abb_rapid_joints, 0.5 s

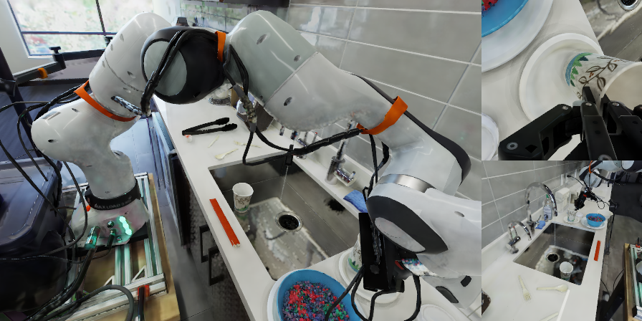R joints -40 46 -8 -80 36 113 -32, 565 -422 269, 25 40 -88, 48 74 47, 8. Camera 105 -601 774, 35 76 -55, 92 -39 5
MoveAbsJ [-39.7,46.0,-7.6,-79.6,36.4,113.4,-32.0], vmax, fine, tool0;
g_MoveTo 8.5;

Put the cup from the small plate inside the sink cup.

MoveAbsJ [-44.0,46.9,-4.6,-76.1,40.7,107.2,-33.9], vmax, fine, tool0;
g_MoveTo 8.2;
